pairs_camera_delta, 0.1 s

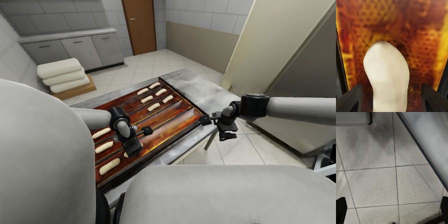R 250 95 527, 2 67 74, 1 -74 67, 89. L -166 189 529, 0 69 72, 61 57 -55, 56. Base. Camera 568, 0 -69 -72

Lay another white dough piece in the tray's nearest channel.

R: rotation rx=+0.0 ry=-0.1 rz=+0.0 | L: grip=+1
